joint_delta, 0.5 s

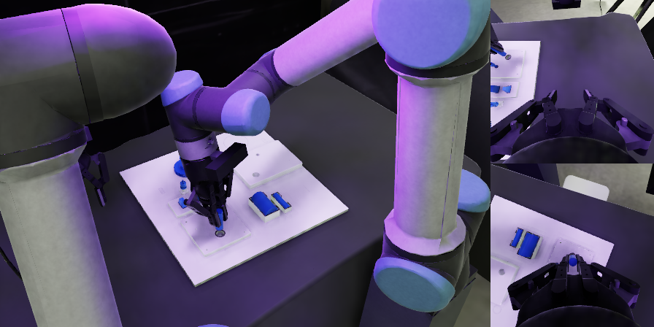R joints -161 -80 123 -119 -89 183, 330 6 68, -24 -6 -97, -27 96 1, 15. L joints -198 -64 96 -94 -95 171, 500 209 93, -47 6 -88, 12 99 0, 57. Camera -272 427 835, 59 -48 -65, -63 -77 0

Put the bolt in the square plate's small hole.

R499508506487500500485 L500500500500500500501
